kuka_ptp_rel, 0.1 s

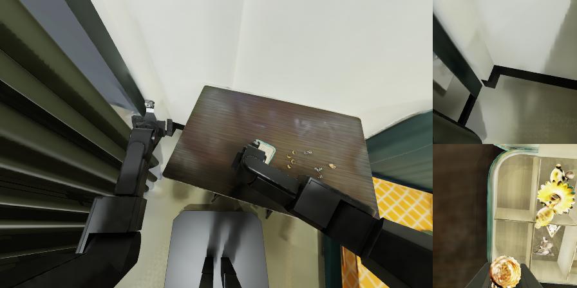R joints -18 15 61 -93 -38 -85 74, 411 -93 50, 3 0 -100, -44 -90 -1, 19. L joints 6 -9 0 86 -1 0 -36, 605 280 132, 83 11 -55, 2 -99 -17, 99. Torso joints 13. Base. Camera 215 27 643, 48 -1 -88, 1 -100 2

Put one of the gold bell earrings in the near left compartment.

R: PTP_REL {A1 0.00, A2 0.27, A3 0.00, A4 0.00, A5 0.01, A6 -0.02, A7 0.00}
R: GRIP(16.7)
